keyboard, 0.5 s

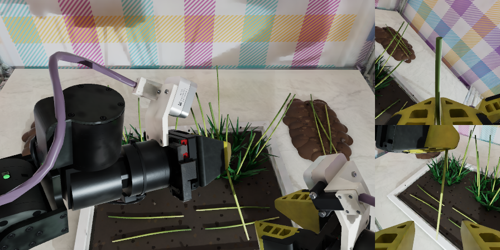R 103 338 163, -67 40 62, 71 10 70, 38. L 45 310 244, 87 25 43, 48 -58 -66, 3. Camera 585, 0 73 68, 100 0 0

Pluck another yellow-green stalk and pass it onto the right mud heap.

R> a14 f9 w19 k2 e2 j2 L> d1 s1 x3
